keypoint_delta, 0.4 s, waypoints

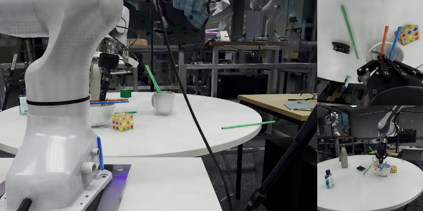R -216 163 988, -21 98 -5, 24 0 -97, 8. Camera 262, 0 19 98, 100 0 0

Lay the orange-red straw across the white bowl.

R500499501498500506501500497
